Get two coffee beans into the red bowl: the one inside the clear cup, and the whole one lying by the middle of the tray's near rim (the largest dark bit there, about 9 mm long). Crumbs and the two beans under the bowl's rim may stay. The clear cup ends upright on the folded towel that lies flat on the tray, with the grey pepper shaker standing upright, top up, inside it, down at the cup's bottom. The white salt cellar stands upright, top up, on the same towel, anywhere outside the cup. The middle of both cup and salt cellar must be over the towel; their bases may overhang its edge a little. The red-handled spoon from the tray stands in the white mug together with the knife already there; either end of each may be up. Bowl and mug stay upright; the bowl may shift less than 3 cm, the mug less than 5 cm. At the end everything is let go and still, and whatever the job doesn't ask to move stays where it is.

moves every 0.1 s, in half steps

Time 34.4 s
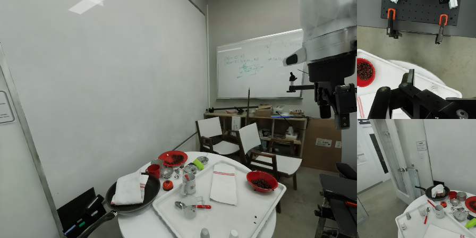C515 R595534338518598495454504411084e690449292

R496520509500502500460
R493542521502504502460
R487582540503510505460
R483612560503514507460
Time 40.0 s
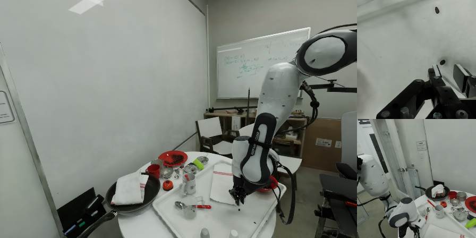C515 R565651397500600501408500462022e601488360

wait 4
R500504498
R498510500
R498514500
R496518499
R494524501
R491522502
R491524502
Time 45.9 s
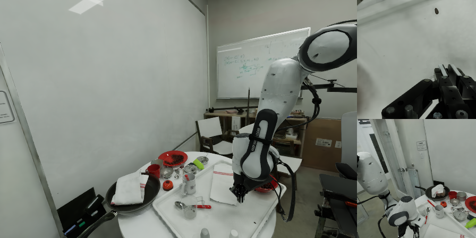C515 R565648397500600501407500463006e603485360

R498504500
R500504502
R500504502
R500504502
R500504502
R498504502
R498504502
R500504502
R500504502
R500504502
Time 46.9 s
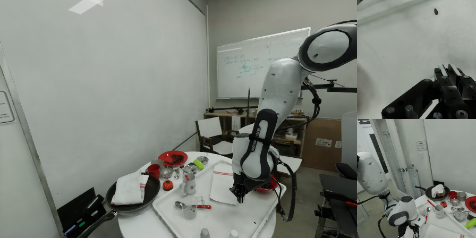C515 R565648397499600500407500463006e603485360

R500504502
R500502502
R497502503
R497502503
R497502503
R509486514
R523472524
R552450544
R576430562
R606430575
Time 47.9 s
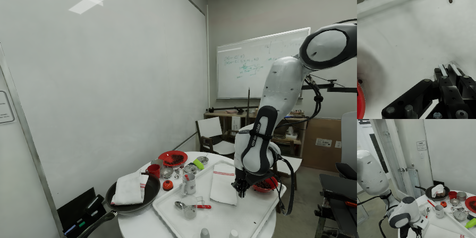C515 R571644405498600502407499463006e607483363

R628438580
R638456580
R641470577495500495494
R635478575495500495494
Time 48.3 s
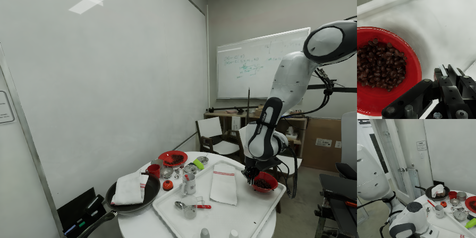C515 R587640418498600503407499464006e618479370

R629482574
R610498568
R591514559497500497494
R560542542
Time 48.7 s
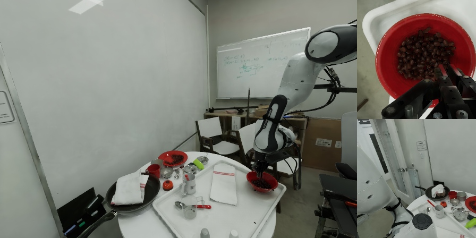C515 R608640431499600503406500465006e629480376

R537568527
R515578514
R504578509
R498556510
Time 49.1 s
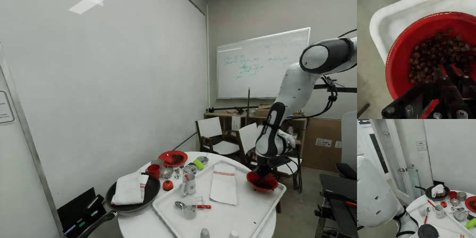C515 R612649433500600501406500465006e630487381

R496532509
R496512509
R496502509
R496496507500498500515
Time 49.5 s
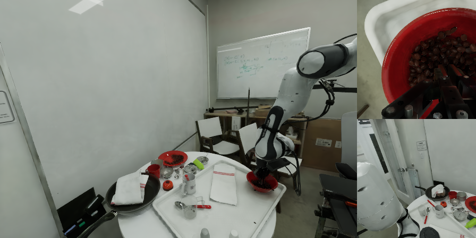C515 R612653434500600501406500465006e630491382

R497496503500500500515
R498498502500500500515
R500498500498500500507
R500500498
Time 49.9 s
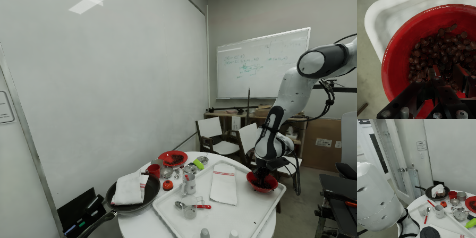C515 R611653434499600501407500464021e630491383

hold
hold
hold
hold
hold
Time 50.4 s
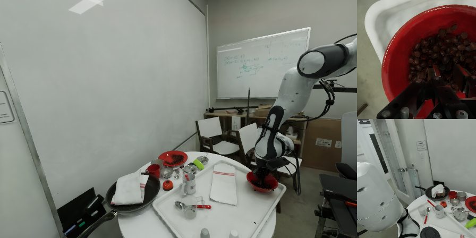C515 R611653434499600501407500464021e630491383

hold
hold
hold
R500476500
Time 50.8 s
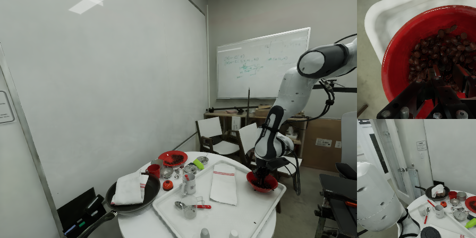C515 R611653434500600500406500465021e630490382

R500454500
R492412490
R486376480500496500500
R456382439500488500540
